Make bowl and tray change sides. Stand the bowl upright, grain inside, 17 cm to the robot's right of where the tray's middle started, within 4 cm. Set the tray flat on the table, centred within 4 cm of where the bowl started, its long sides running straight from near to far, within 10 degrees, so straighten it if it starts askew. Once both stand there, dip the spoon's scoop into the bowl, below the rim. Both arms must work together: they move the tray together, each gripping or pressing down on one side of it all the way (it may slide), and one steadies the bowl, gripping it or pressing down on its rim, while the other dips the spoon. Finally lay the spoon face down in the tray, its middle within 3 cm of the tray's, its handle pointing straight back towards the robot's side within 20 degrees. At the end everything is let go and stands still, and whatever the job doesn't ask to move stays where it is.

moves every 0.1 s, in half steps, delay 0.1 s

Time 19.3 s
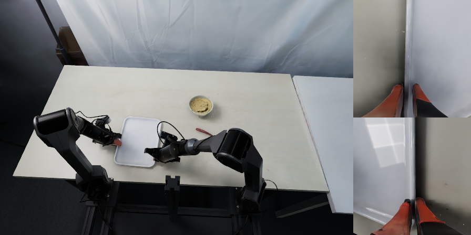C557 R482731339452586517587549492006 L436732358552585503585449491008

R505500510 L504502496
R505502510 L504502496
R503502510 L504502496
R503500510 L504502496
R505500510 L504502496
R503502510 L504502496
R503502510506500500514 L504502496496500496514
R505500510506500500513 L504502496496500496512
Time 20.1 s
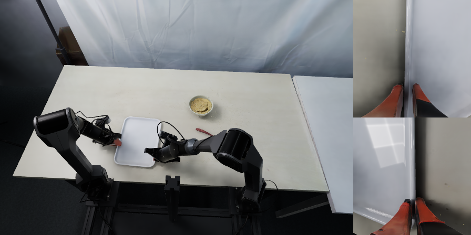C557 R482731339453586518587549493011 L436732358552585502585448491013

R505500508504502502508 L504500498496498498506
R502498502
R504498498
R506500496 L496502500
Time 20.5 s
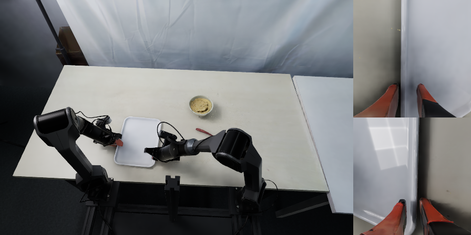C557 R482731340452585520586550494019 L437732357554584502584447490019

R512480493 L488482499
R518460493 L480464499
R528428496500494496500 L476428500502498500500
R538406498499484490500 L476398504508498499500
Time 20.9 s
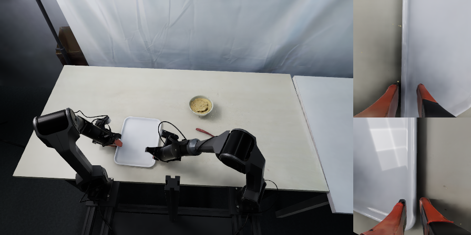C557 R484726339451585520586551495019 L436728356553585500585447491019

R582430523503466478511 L482402503510498499500
R615458545506450470511 L488416501508498499500
R636484555506438466506 L492448501
R640492553506432464500 L494468500
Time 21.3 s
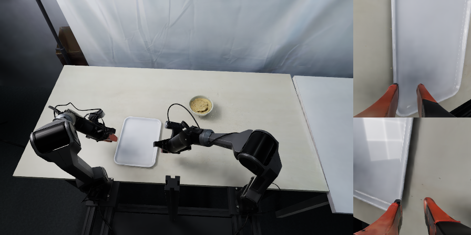C557 R500717345461591512591537517029 L434715357553584504584447488019

R638490553506430466500 L494482502
R638490555506430466500 L494486504
R642490557508428463500 L494486504
R644492557507430461500 L494486504
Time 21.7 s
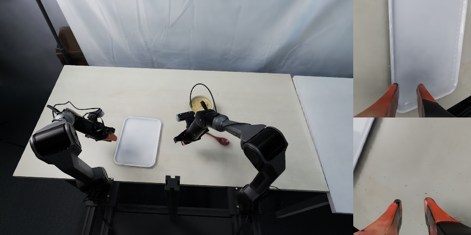C557 R523716355475597503583519552030 L434715356553584504584447489019

R638496553506434464500 L494490504
R629498548502438466500 L496494502
R603498535500452472500
R578498527499462478500
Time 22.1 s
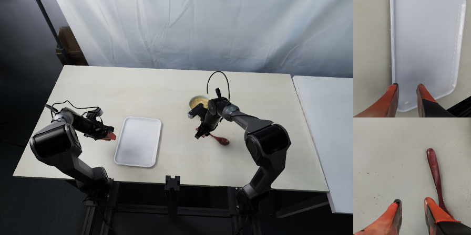C557 R544715365492600502562503578030 L433713357553585505584448489019

R545498513497478488500
R522498505498490494500
R510500499
R506500498
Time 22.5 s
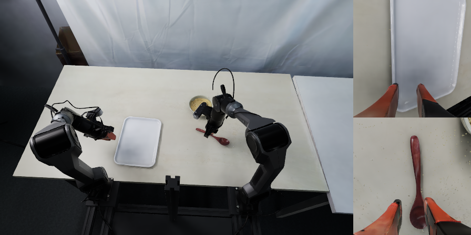C557 R549715367497600503555499584030 L433713357553585505584448489019

R506500498
R506500498
R504498498
R502500500
R502500500
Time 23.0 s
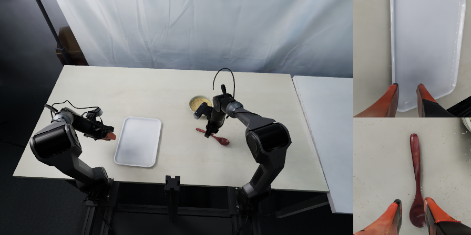C557 R549715367497600502555500584030 L433713357553585505584448489019

hold
hold
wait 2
R504516504500498500500
R508534505500496500500
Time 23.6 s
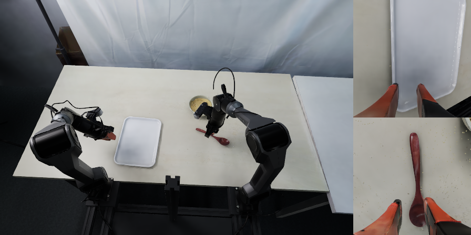C557 R550715367498600501555500584030 L433713357553585505584448489019

R513560509500492500500
R513578509500490500500
R507570508502494502500
R502556506
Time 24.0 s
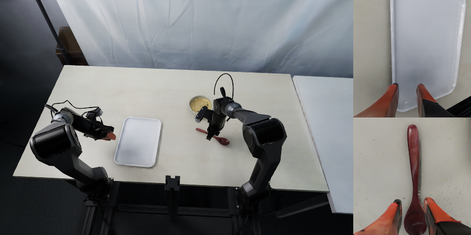C557 R552726367499600499550502586030 L433713357553585505584448489019

R498540504
R496532504
R496520502
R496512500
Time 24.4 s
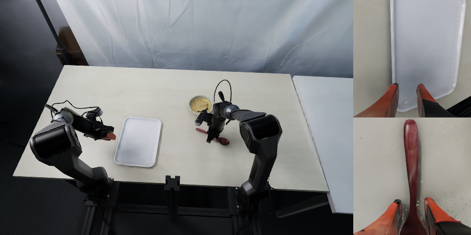C557 R552731368498600500550501587030 L433713357553585505584448489019

R498506500
R498506498
R498506498500500502494
R498506498500500500494
